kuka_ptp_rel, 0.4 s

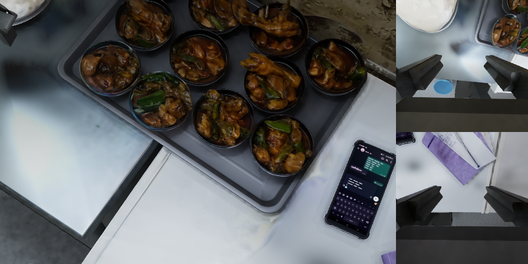R joints 131 -51 -82 -100 52 139 28, 406 -474 178, 3 1 -100, 0 -100 -1, 74. L joints 42 69 -73 -100 -52 125 -65, 464 383 173, 5 -11 -99, 18 -98 11, 74. Camera 236 -162 1043, 29 19 -94, 55 -84 0

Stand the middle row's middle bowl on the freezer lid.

L: PTP_REL {A1 -1.40, A2 1.65, A3 0.43, A4 2.43, A5 1.26, A6 -1.57, A7 -1.74}
